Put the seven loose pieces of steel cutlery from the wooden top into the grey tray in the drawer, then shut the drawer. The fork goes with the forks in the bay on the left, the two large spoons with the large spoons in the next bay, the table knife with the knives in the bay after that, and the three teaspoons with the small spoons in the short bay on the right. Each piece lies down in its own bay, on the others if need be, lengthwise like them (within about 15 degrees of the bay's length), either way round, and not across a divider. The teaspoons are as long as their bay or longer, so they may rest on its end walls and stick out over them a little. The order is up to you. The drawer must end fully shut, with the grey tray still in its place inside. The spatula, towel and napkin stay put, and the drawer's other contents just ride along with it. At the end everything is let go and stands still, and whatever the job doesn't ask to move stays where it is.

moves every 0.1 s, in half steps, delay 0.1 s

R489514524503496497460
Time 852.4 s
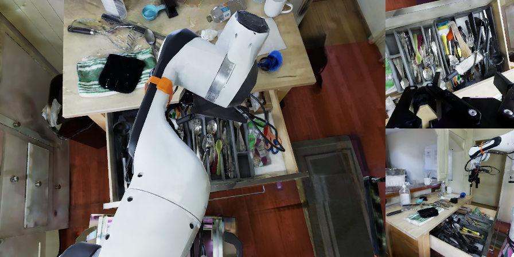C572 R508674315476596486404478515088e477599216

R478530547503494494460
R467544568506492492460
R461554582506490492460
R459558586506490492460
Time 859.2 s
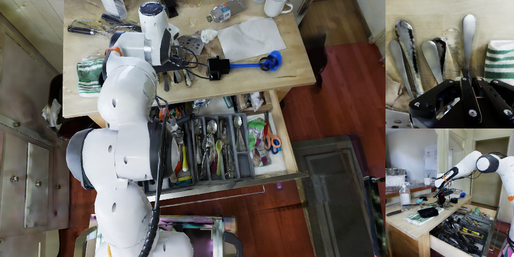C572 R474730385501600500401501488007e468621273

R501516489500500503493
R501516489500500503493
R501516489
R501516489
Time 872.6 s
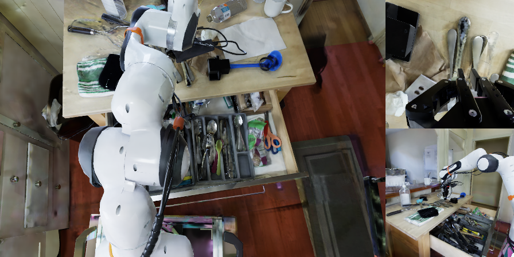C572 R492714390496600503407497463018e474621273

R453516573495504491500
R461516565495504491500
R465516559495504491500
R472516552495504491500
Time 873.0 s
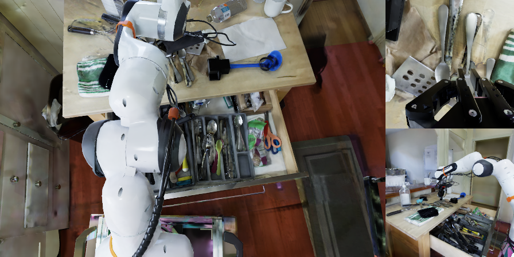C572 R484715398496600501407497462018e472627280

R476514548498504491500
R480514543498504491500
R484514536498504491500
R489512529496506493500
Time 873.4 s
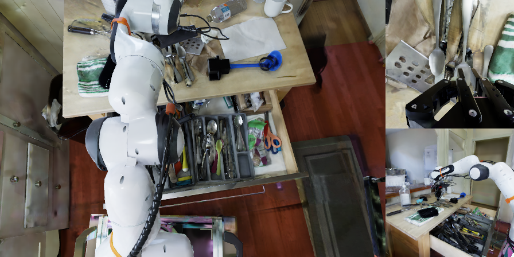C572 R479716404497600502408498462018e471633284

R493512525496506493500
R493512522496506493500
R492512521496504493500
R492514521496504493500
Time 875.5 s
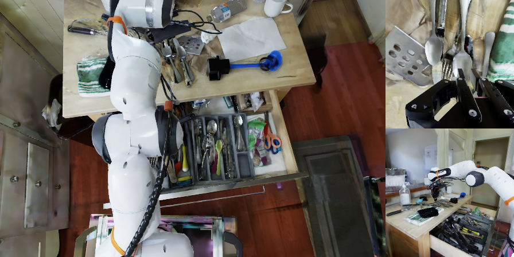C572 R475717410500600500407500464019e470643290

R500544497500500500533
R500548500501500499523
R500546503503500500514
R498538504
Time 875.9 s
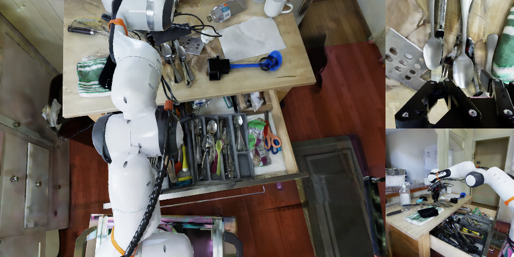C572 R476722409500600499407500464052e470644290

R498530504
R496526504
R496526504
R496528504
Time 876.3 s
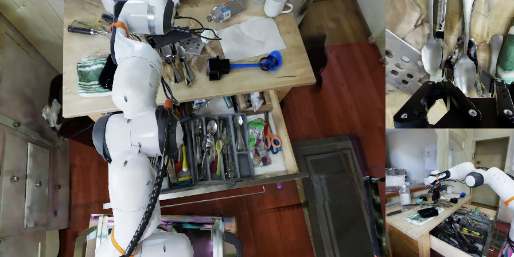C572 R476726409500600498407500464054e470644291

R496524504
R496518504
R497512506
R497508506
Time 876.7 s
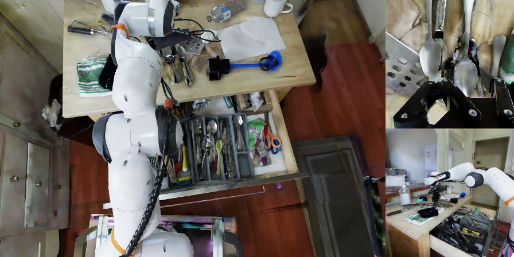C572 R476728409500600499407500464054e470645291

R497506503
R497504500
R497502500
hold
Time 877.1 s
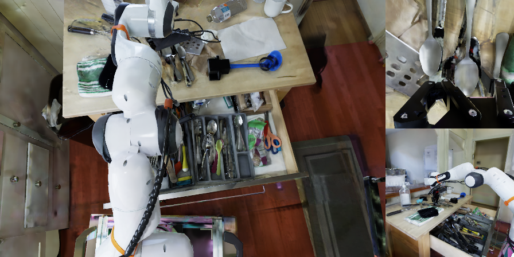C572 R476729410501600500407501464054e469645291

R497498497
R497498497
R497498497
R497498497
R497498497
R497498497
hold
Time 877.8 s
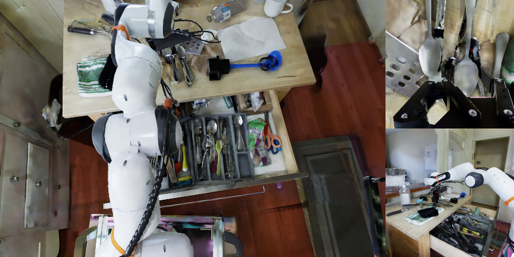C572 R476729410501600500407501464054e469645291

R499498499500498500460
R500498500500498500460
R500500500500498500460
R500500500500498500460
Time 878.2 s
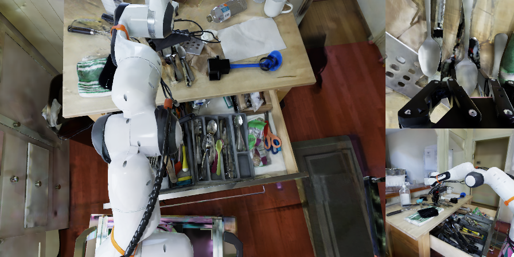C572 R475729409500600500407500464041e469644291

R500500500500500500460
R500500500500500500460
hold
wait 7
R503454497
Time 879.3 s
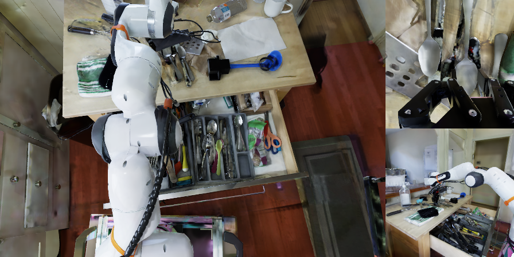C572 R475729409500600500407500464041e469644290

R506406492
R525380462501502501490
R546370429501506501490
R561406404501508501490
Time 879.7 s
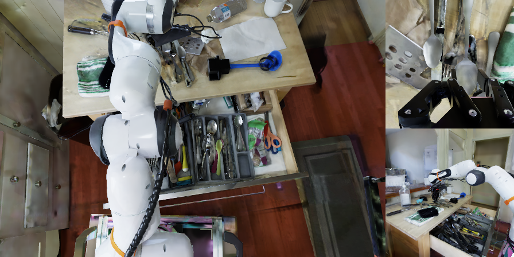C572 R476719409500600503407501464041e470639288

R566446389501510501490
R562478387503510500490
R544498409503508500490
R541502411503506500490
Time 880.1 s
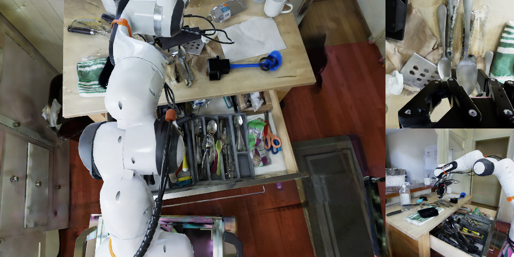C572 R486709395499600504405501470041e472623275

R544500414506508500490
R552496412508508500490
R546492426506506500490
R548488424507508502490
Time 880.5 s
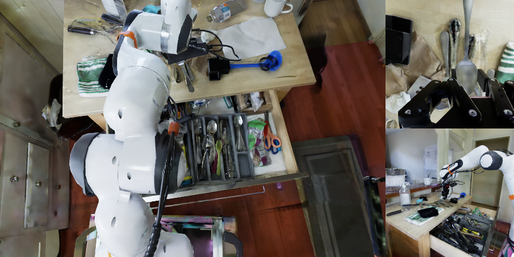C572 R491711386499600506404500473041e473615267

R549486423508508500490
R553488419510508499490
R544488433508506500490
R546486431508508500490
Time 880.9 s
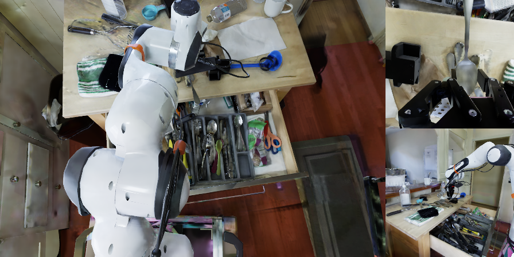C572 R498711375498600509403500477041e475609257

R549486432508508500490
R555486426510508499490
R547486441508506500490
R548488437510508499490
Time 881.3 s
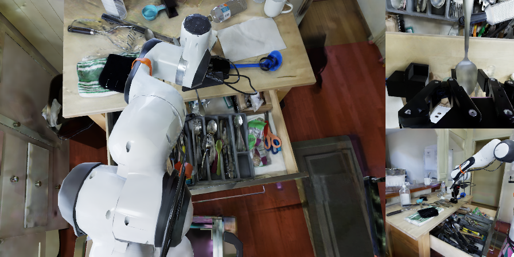C572 R504711364498599512402500482041e476605248

R550490436510508499490
R556494430510508499490
R548492443507506499490
R548500443510508499490
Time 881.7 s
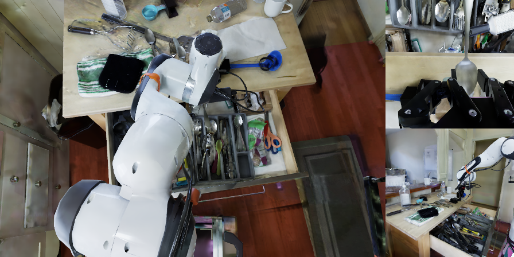C572 R511712354498599515401500486041e477602240

R549508444510508499490
R554520440510508499490
R545514454510506499490
R543526461508506500490
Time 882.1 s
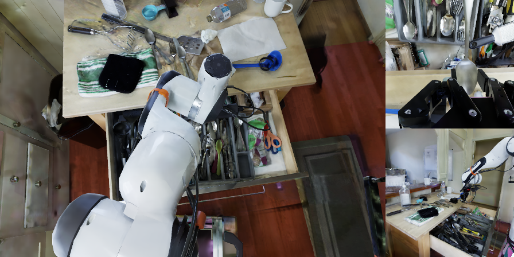C572 R517717343498598519400500491041e478600233

R538536468507504499490
R541550468507504499490
R536540478506504497490
R533550489
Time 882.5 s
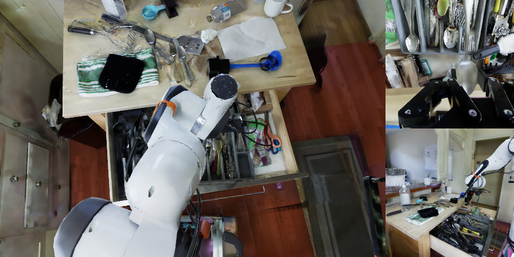C572 R520724336498598521400499493041e479600232

R531562499
R531576504
R533566510
R532572517
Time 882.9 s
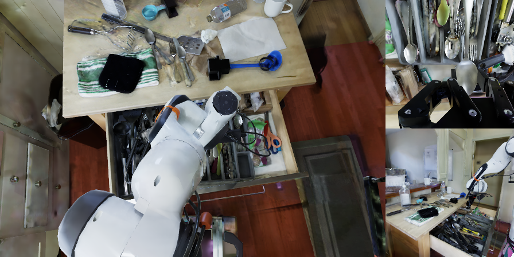C572 R522735331497597522400499494041e480601236

R529574523
R524580527
R523570528
R521566529
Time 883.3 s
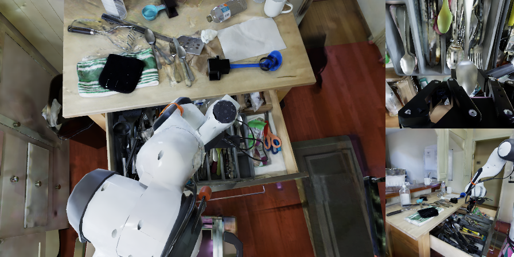C572 R522747330498598522400499494041e480604245

R522556534
R524546538
R524538541
R524532541
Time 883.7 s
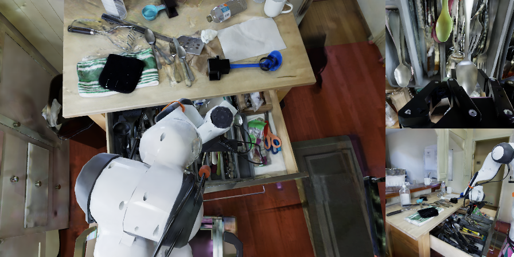C572 R522754329499598521400500494041e481607252

R522526542
R521522541
R521520541
R519520539
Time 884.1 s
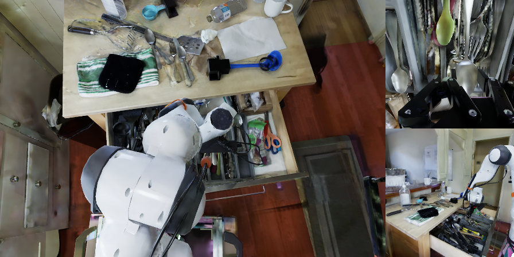C572 R523758329499598521400500494041e482609256

R518520541
R518516541
R518510541
R518504541
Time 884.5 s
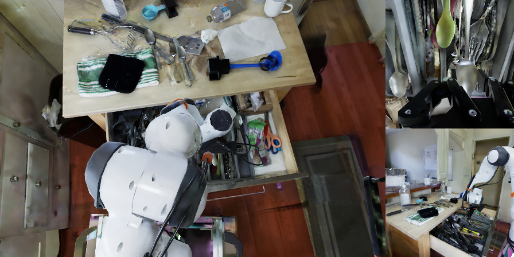C572 R523761329499598521400500494041e483610258

R518500541
R518498541
R515500535
R510502526
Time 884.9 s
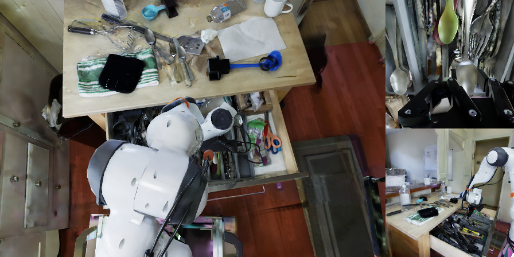C572 R524761332499598522400501494041e483611259

R505502514
R500500506
hold
R494496497
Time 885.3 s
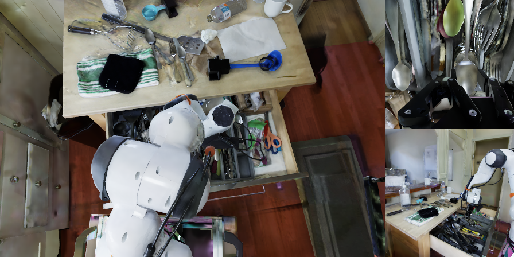C572 R526762335500597523400501494041e484613261

R494496497
R494496497
R496496496
R496496496
R496496496
R496496496
R497496497
R497496497
R497496497
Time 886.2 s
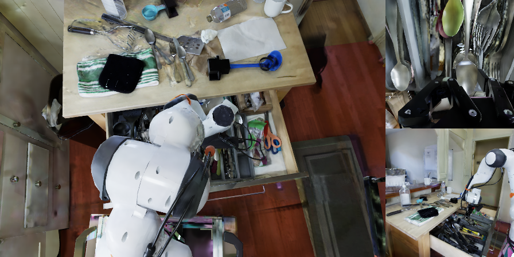C572 R525762335499597522400501494041e484612261

R499496496
R499498496
R499500496
hold
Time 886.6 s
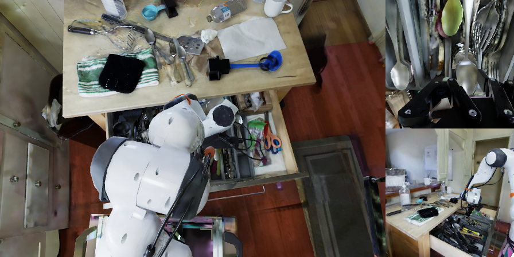C572 R525761335499597523400501494041e484612261

hold
hold
hold
hold
R501500501500500500514
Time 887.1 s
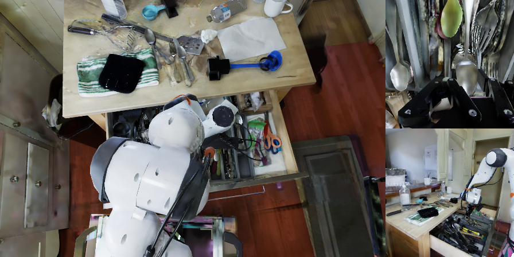C572 R525761334499597522400500494040e484612261

R501500501500500500510
R501500501500500500510
hold
hold
